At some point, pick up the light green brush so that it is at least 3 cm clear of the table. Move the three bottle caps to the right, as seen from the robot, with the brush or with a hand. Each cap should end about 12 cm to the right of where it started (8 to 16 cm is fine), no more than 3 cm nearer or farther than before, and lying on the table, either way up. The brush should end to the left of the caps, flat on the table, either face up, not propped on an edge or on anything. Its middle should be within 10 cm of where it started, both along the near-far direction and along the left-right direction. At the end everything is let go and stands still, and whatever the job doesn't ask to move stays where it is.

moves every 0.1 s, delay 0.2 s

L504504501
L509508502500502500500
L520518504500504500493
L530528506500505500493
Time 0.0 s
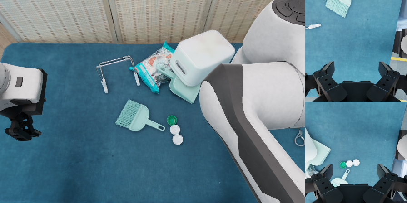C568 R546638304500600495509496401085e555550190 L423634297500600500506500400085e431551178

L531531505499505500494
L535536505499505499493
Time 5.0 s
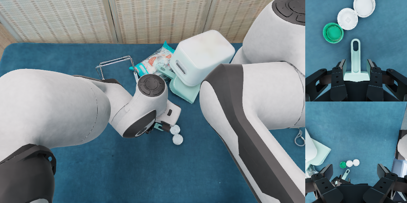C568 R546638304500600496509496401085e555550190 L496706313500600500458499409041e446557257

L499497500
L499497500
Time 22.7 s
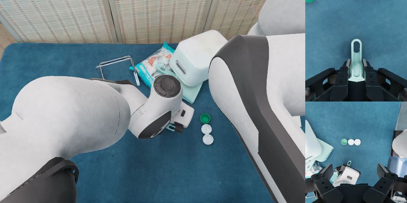C568 R546623305500600495509495401085e556551188 L506705312501600500458500409020e453558255

L498497499
L498497499
L498497499
L498497499
L498497499
L498497498
L498498498
L498499497
L498500497
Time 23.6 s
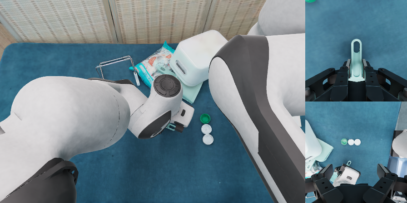C568 R546623305500600495509495401085e556551188 L506704313501600500458500409020e453557255

L498500497
L498500497
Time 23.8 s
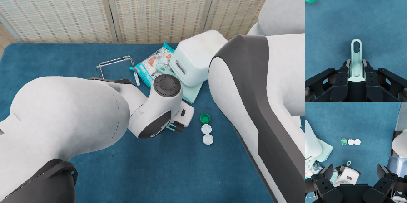C568 R546623305500600495509495401085e556551188 L506704312501600500458500409020e453557255

L499500498
hold
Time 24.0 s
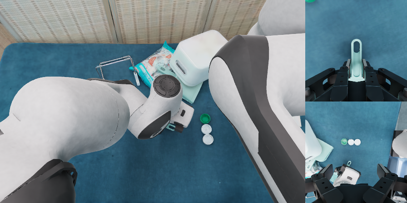C568 R546623305500600495509495401085e556551188 L506704312500600500458500409020e452557255

hold
hold
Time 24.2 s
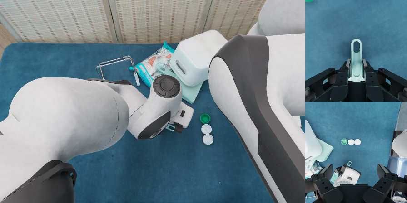C568 R546623305500600496509496401085e556551188 L506704312500600500458500409020e452557255

hold
L500505500
L500509501
L500513501
L501516501
L502518502
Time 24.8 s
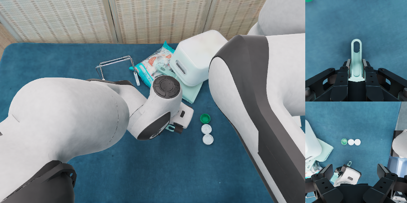C568 R546623305500600496509496401085e556551188 L505704311500600500458500409020e452557255

L504519502
L504517503
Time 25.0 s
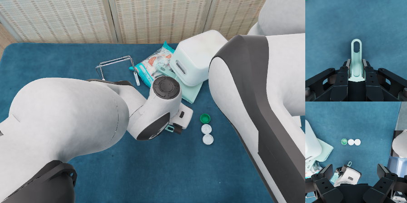C568 R546623305500600496509496401085e556551188 L505705311499600500458500409020e453557255

L505515503
L505512504500499499515
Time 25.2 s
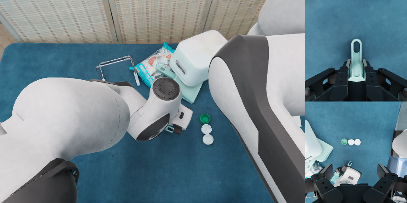C568 R546623305500600496509496401085e556551188 L505707311499600500458499409020e453558256

L505511505500499499515
L505510505500499499515
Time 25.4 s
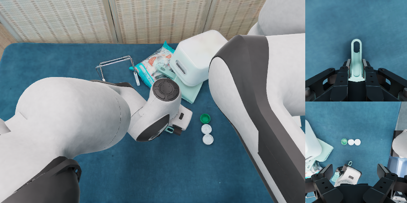C568 R546623305500600496509496401085e556551188 L505707311499600500458499409023e453558256

L505510505500500499507
L505510504
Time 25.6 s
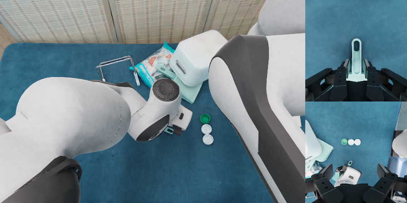C568 R546623305500600496509496401085e556551188 L505707311500600500458500409034e453558256

L505508504
L504505504
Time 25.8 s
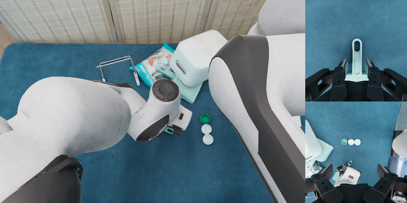C568 R546623305500600496509496401085e556551188 L505708311500600500458500409034e454559257

L503502504
L502499503
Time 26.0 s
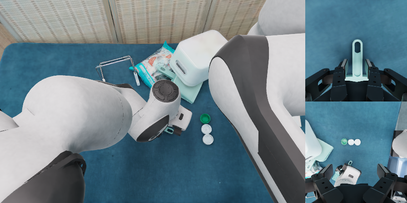C568 R546623305500600496509496401085e556551188 L506710311500600499458500409034e454560258

L500498501
L499497499
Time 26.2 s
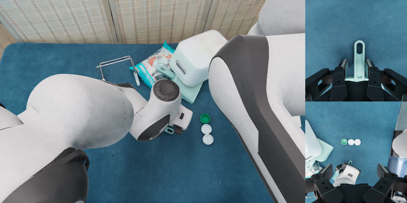C568 R546623305500600496509496401085e556551188 L506710312500600500458500409034e455560259

L498490498500500501513
L498483498500500501513
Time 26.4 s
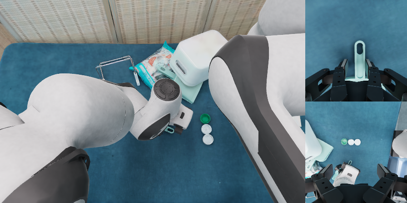C568 R546623305500600496509496401085e556551188 L506710312501600500458500409034e455561259

L498463498500500501533
L497444497500500501522
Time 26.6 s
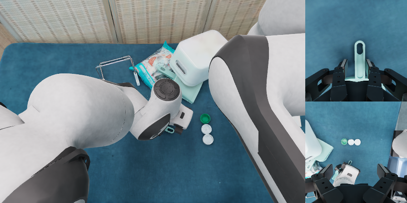C568 R546623305500600496509496401085e556551188 L506710312501600500458500409047e455560258

L497426495500500501536
L496415493499500500524
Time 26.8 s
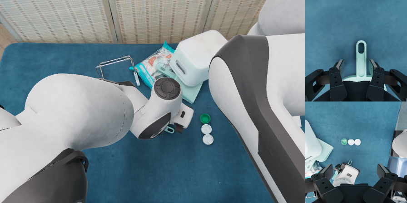C568 R546623305500600496509496401085e556551188 L507703314500600501458501409065e453557255

L493434491498500500517
L491458490498501500507
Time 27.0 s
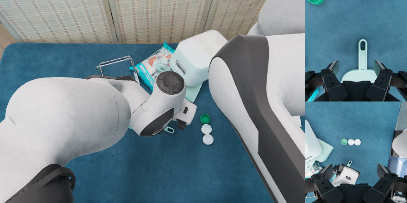C568 R546623305500600496509496401085e556551188 L508692315500600502459501409081e450553248

L490482489
L491498487496501499500
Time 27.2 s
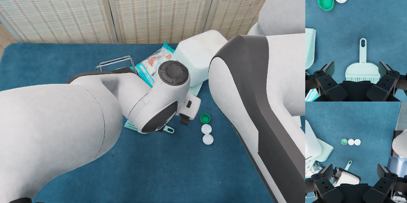C568 R546623305500600496509496401085e556551188 L508685315499600503459502409085e448551245

L491503486496501499500
L492502487496501499500
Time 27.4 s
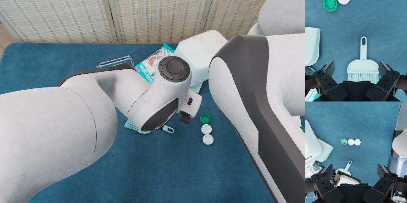C568 R546623305500600496509496401085e556551188 L508684315499600503459503409085e447550243

L494500491
L496497495
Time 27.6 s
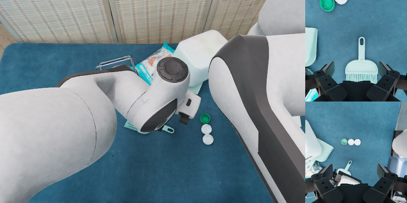C568 R546623305500600496509496401085e556551188 L507685313500600501459501409085e447550243

L498495497
L499494498
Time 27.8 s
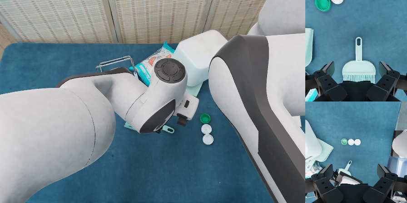C568 R546623305500600496509496401085e556551188 L506686312500600499459499409085e447550243

L499495499
L499497499
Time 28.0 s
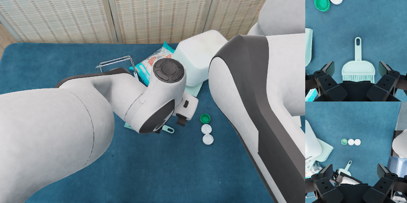C568 R546623305500600496509496401085e556551188 L506685312500600500458500409085e446549242

hold
hold
